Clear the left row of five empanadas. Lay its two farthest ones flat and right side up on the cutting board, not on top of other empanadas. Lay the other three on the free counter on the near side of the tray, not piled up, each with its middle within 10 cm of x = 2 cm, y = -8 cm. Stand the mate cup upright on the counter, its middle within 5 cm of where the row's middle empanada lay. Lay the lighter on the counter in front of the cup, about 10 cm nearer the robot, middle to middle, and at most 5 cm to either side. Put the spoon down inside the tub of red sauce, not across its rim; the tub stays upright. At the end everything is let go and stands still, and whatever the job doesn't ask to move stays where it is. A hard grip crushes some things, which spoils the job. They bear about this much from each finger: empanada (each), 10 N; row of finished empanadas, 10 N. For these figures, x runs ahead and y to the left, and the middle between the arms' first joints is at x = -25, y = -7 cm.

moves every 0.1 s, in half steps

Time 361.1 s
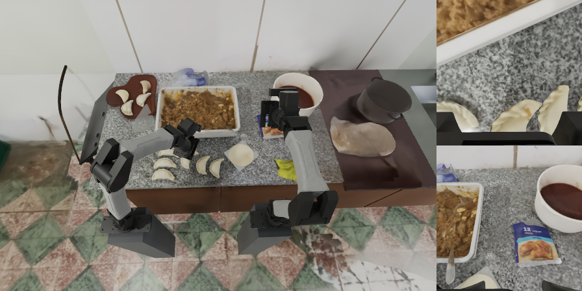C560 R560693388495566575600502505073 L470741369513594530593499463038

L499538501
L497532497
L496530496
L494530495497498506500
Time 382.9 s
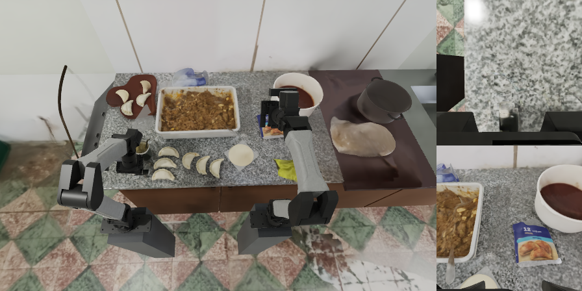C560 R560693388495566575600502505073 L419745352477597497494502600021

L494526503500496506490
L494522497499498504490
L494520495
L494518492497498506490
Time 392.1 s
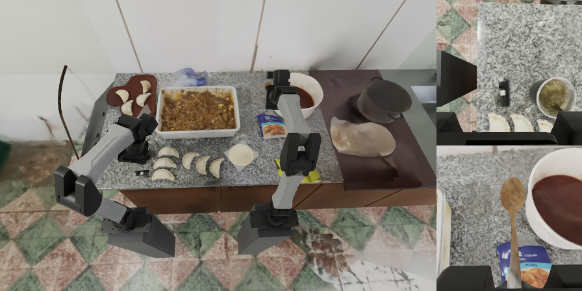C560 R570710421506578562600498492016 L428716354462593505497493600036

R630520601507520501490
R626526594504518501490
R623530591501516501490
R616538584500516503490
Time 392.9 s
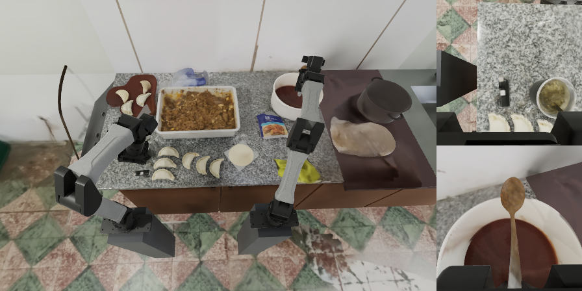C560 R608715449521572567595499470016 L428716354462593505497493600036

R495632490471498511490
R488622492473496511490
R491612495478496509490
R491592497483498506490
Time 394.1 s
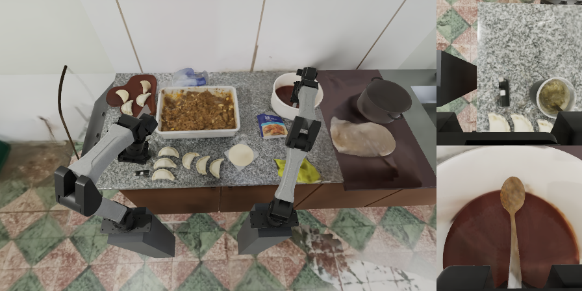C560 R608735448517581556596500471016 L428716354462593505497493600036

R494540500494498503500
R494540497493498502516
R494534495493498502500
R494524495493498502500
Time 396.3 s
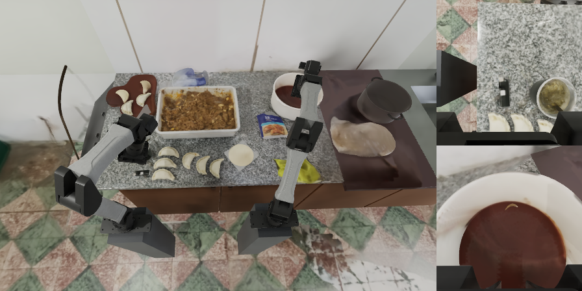C560 R607720445518577561596500472031 L428716354462593505497493600036

R481398433497502500500
R481430430493502502500
R486458445493502502500
R490474464
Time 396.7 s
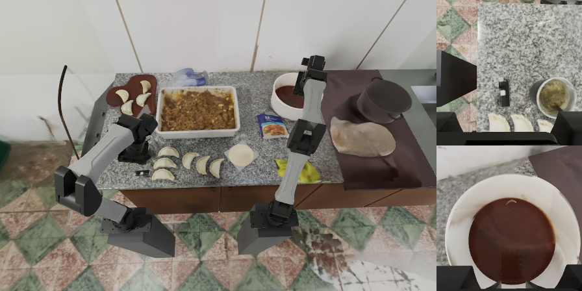C560 R604711438517579559596500472031 L428716354462593505497493600036

R494478480
R497478486
R497476489
R498476490
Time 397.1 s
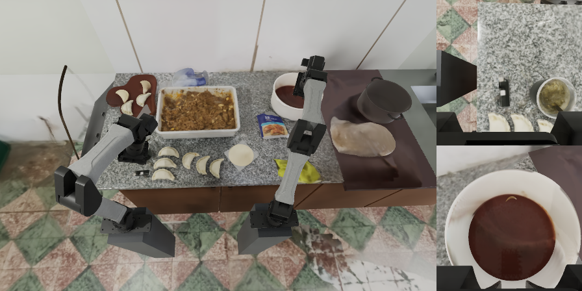C560 R604712437517580557596500472031 L428716354462593505497493600036

R498476490
R498476496
R499482499
R500494500
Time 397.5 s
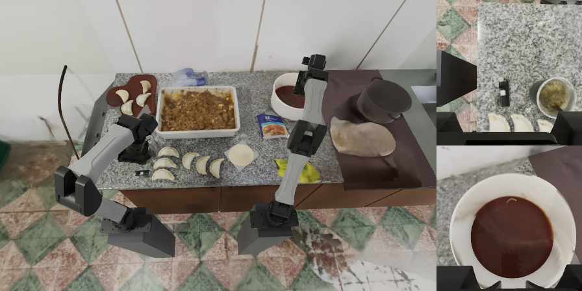C560 R603708436517579559596500472031 L428716354462593505497493600036

hold
R503506500
R503504503
R503504503
R503502503
R503502503
R503502503
R503502503
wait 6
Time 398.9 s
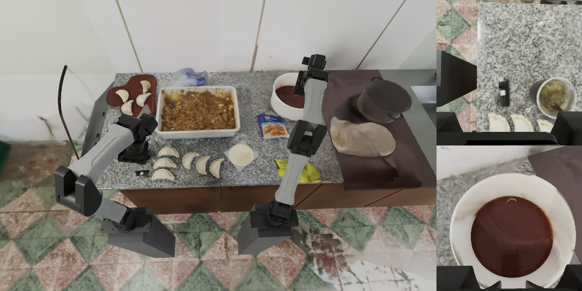C560 R603708436517579559596500472031 L428716354462593505497493600036

hold
R501504501
R500506500
R500508500
R500506500
R500506500
R500506500
R500506500
R500506500
R500506500
R500506500
R500506500
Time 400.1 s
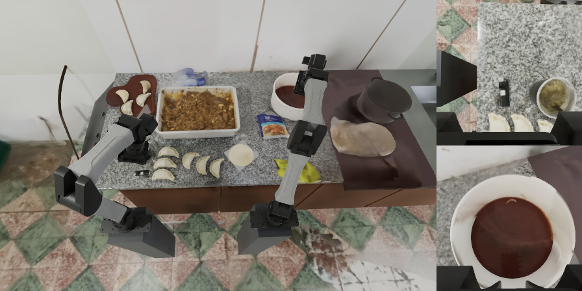C560 R603708436518579559596500472031 L428716354462593505497493600036

R500504500
hold
hold
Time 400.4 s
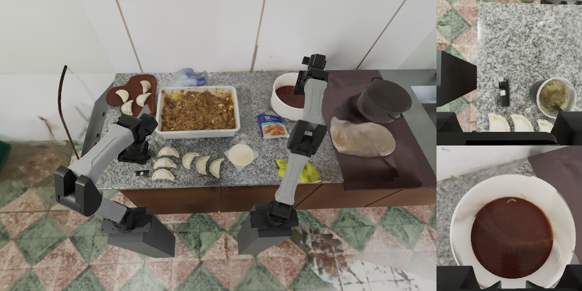C560 R604708436517579559596500472031 L428716354462593505497493600036

done
